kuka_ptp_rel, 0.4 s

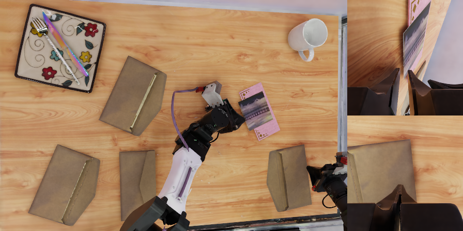R joints -30 72 35 -20 -20 -28, 258 -407 55, 61 3 -79, 5 -100 0, 0. L joints -40 143 98 14 23 -76, 419 -169 19, 35 -80 -49, 20 -45 87, 13. Camera 448 204 857, -2 -18 -98, 1 -98 18

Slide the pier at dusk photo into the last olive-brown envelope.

L: PTP_REL {A1 -0.91, A2 3.52, A3 4.80, A4 -2.51, A5 -1.29, A6 -0.62}
L: GRIP(13.9)
